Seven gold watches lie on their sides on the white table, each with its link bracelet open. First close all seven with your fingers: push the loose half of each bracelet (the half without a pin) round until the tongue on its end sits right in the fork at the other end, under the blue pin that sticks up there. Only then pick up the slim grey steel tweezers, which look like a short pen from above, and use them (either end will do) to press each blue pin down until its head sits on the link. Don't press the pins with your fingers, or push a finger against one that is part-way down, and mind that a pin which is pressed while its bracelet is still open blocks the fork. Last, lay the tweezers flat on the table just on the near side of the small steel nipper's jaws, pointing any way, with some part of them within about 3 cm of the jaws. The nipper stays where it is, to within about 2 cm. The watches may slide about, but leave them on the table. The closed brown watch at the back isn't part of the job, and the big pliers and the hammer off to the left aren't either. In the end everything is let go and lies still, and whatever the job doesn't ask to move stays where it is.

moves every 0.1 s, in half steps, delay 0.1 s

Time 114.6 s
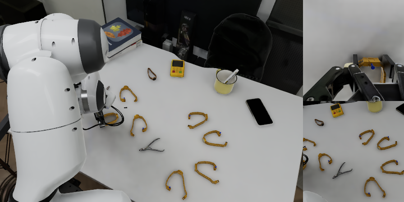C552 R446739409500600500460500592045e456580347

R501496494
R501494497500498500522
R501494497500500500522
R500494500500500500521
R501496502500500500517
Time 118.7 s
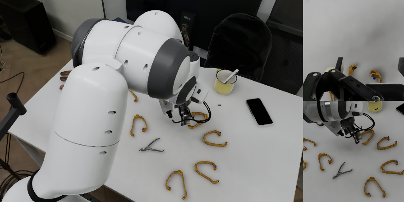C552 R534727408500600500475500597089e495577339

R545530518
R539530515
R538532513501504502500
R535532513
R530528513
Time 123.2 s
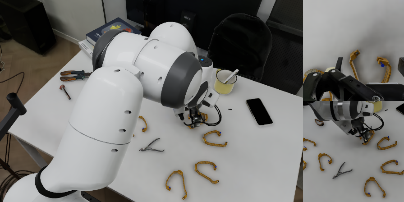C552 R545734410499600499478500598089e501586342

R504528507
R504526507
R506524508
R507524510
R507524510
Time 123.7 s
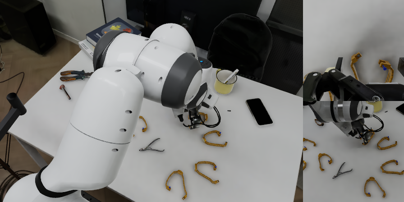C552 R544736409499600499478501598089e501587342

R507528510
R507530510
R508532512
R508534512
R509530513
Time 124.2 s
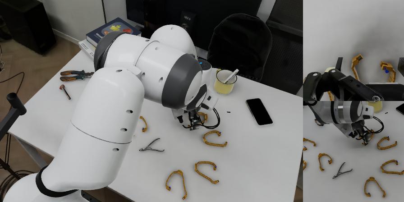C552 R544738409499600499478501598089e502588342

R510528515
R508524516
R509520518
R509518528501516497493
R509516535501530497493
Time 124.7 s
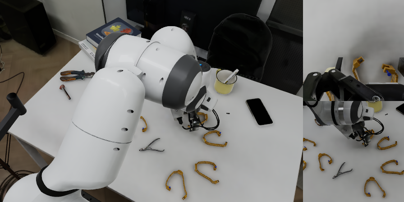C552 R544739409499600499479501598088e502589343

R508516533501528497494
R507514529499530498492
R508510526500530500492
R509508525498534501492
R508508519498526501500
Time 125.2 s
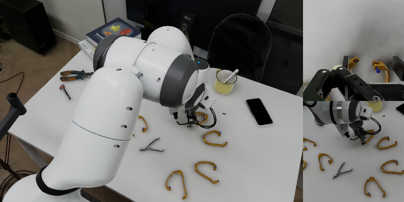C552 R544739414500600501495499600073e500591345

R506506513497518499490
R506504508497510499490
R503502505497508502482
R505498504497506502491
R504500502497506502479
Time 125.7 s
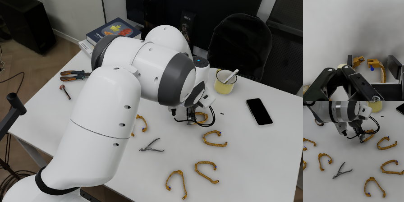C552 R545738415501600501502499600057e499591346

R504500502497504502488
R501502502497504502490
hold
hold
hold
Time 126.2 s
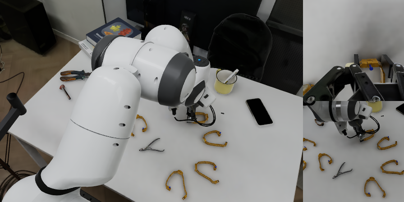C552 R545738415501600501502499600042e499591346

R501502502
R502504503
R502504503
R504504502
R503506501
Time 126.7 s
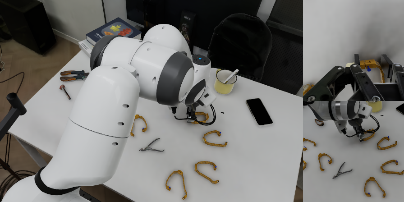C552 R545738416500600500504501600041e499591346

R502504499
hold
hold
hold
hold
R500498500502500499526
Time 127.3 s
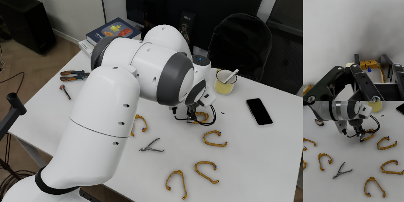C552 R545739416500600499504501600041e499592346

R500498500502500499526
R500498500502500499523
R500498500502500499513
hold
hold
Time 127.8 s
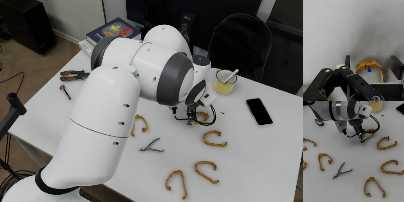C552 R545739416500600499504501600067e499592346

hold
hold
R498500497
R498500497
R498498497
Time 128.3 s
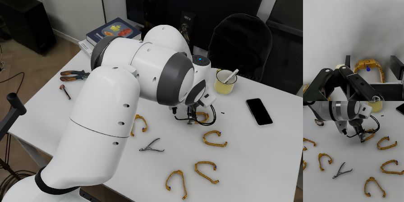C552 R546739416500600500504500600067e499592346

R496498498
hold
hold
R497496499
R497496499
R497496499
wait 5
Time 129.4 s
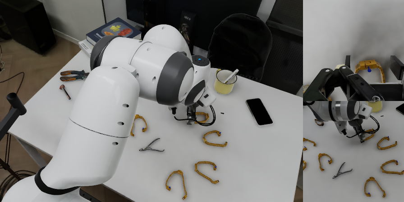C552 R545738416500600500504500600067e499592346

hold
hold
R501478502500500500523
R501456502500500500523
R516446487498498501519
R529444471498496501510
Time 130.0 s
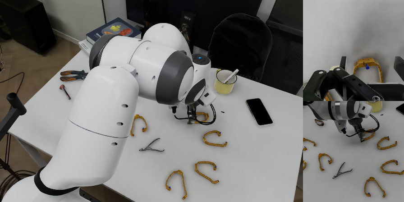C552 R546736416501600501504499600084e499590345

R551458450497494502500
R567474434497492502500
R562486437497492502500
R565494435497490502500
R564498438497490502500
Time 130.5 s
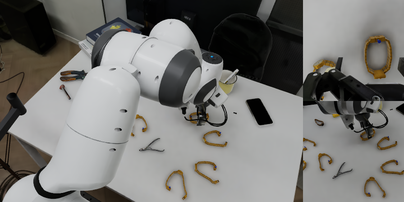C552 R555729409501600501503499600089e501585341

R555498449497490502500
R561498447497490502500
R564498445497488502500
R558498450498490501500
R556500451498490501500
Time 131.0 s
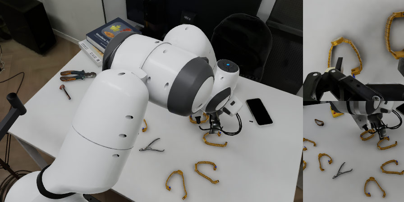C552 R566729399501600501500499600089e507584337

R551502457498490501500
R545504463498488501500
R531504475498490501500
R527508480498490501500
R523512485498490501500
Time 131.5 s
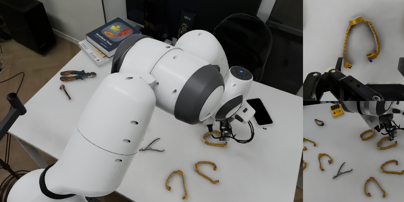C552 R574729392501600501498499600089e511584334

R523514485498490501500
R524516486498490501500
R523522487498492501500
R521526491498492501500
R519530492498494501500
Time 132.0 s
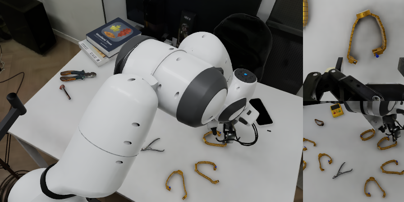C552 R576729389501600500496500600089e512584333

R518530498498494501500
R517526501498494501500
R518522505500494500500
R519518507500494500500
R520516508500494500500
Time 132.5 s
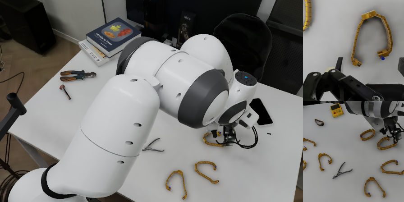C552 R576731388500600499496501600089e513585333

R520516508500494500500
R520516508500494500500
R518516505
R512512504
R506506501
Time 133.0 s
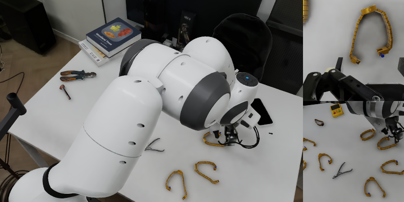C552 R578733388500600500494500600089e514587333

hold
R496496501
R496496501
R496496498
R498496497
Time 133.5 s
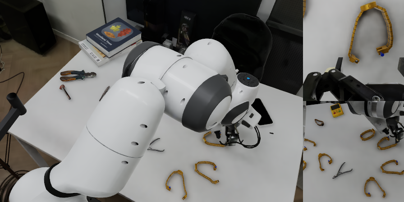C552 R579734389500600500493500600089e515589333

R498496497
R498496497
R498496497
R498496497
R498496497
R498496497
R498496497
R498496497
R498496497
R498496497
R498498497
R498498497
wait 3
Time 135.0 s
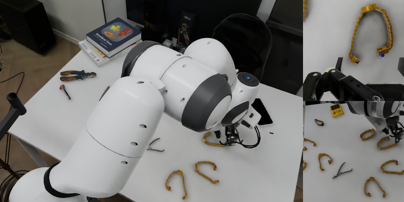C552 R578733389500600500493500600089e515588333

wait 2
R501508502
R499516503
R499522503
R501528504
R503528505
R504528507
R506526508
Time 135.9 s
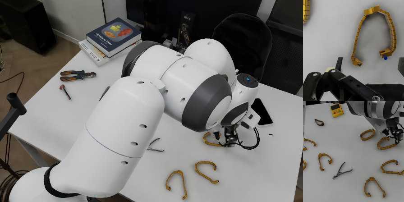C552 R578735388499600499493501600089e515588333

R508524512
R508524512
R509524513
R509528513
R510532515
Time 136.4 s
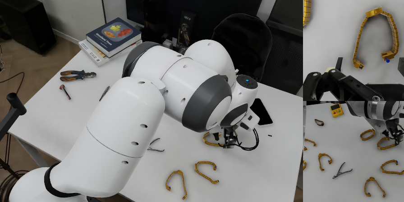C552 R577736387499600498493502600089e515589333

R513534516
R513536516
R514532517
R515528519
R513524520
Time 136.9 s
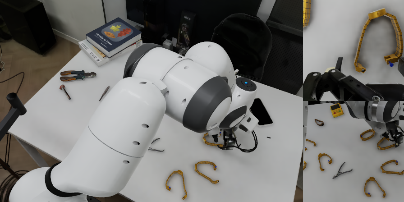C552 R577738386499600498493502600089e515590334

R514520522
R513520530505488497500
R509522539505474497500
R503520541503464498493
R499516539503462498493
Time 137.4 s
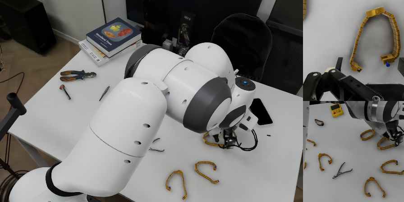C552 R577739388499600498487502599088e515591334

R500512533504466499494
R500506526503464501492
R501502519503458501492
R502500513503468501482
R504498509503480501490
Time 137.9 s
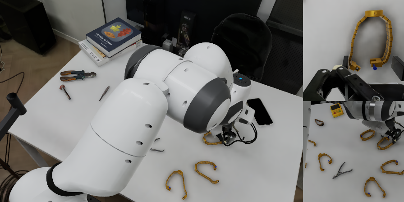C552 R576739392501600498465502594073e516592335

R504496507504490502481
R504494507504494502490
R504496507504496502479
R504496507503496501488
R502496506503496501490
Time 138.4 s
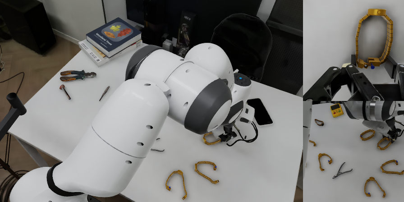C552 R576739393501600499461502592048e516592334

R502496506503496501495
R502496506503498501495
R502496503503498501495
R504498502
hold
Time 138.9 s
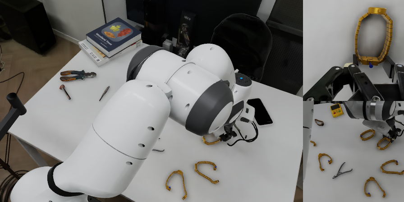C552 R576738393500600500459500591046e517592334

hold
hold
R498498501500500500522
R498498501500500500522
R500498500498500501520
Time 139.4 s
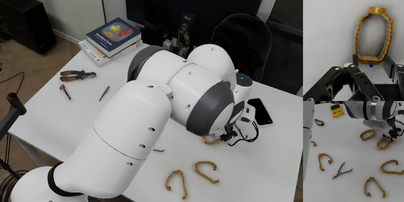C552 R576738393500600500459500591051e517592334

R499500498498500501510
R498502497
R498502497
R498502497
R498502497
R498502497
hold
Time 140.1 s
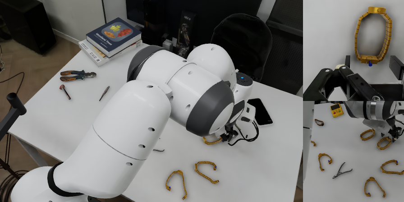C552 R576738393500600500459500591067e517592334

hold
hold
hold
hold
R503480501500500500522
R501458502500500500522
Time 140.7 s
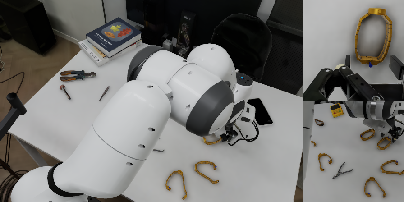C552 R576738393500600500459500591068e517591333

R496440479500518500519
R490430456500534500509
R479442425500544500500
R469458406500548500500
R465472408500544500500
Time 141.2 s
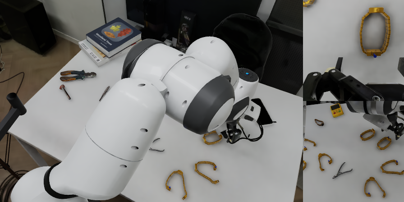C552 R577730389500600499471501596089e515585331

R464482406502544499500
R464488406503546498500
R466490417505542497500
R469488413505544497500
R469486410503546498500
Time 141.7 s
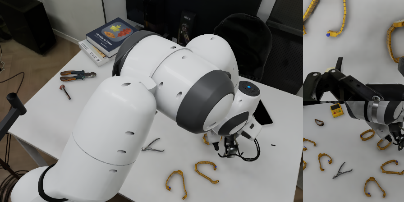C552 R573729372499600498495502600089e512577326

R472486418503542498500
R474488421505544497500
R477490429504542495500
R480492437504540495500
R485492455502530496500
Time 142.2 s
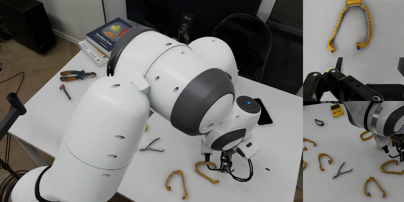C552 R570729358499600498519502598089e511573323

R487494466505532497500
R490498471505534497500
R491500472504534495500
R494500473502532496500
R496502479502524496500
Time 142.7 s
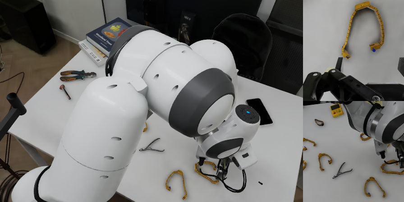C552 R568730352498600498535502594089e510572322

R496504483502516496500
R497508485504510495500
R498512487504508495500
R501510490504508495500
R501508494502506496500
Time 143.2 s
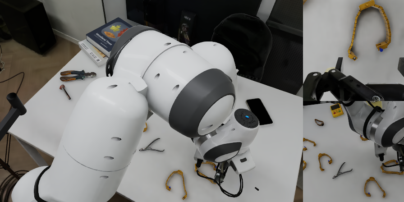C552 R567731349498600498540502591089e510572322

R502508499502506496500
R502506499502506496500
R502506499502506496500
R502506499502506496500
R500506500503504498500
R498506501
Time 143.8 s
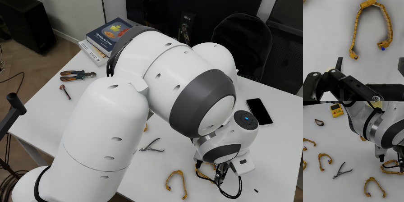C552 R567731349499600499542501591089e511572322

R498504501
hold
hold
hold
hold
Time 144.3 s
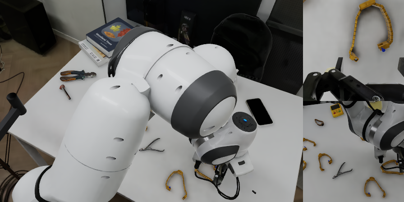C552 R567732349500600500543500590089e511572322

hold
hold
hold
R499508503
R499518503
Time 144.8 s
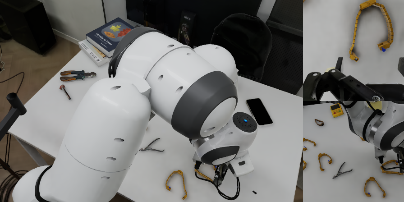C552 R567732349500600500543500590089e512573322

R499528503
R503536501
R506532501
R507526503
R508518504
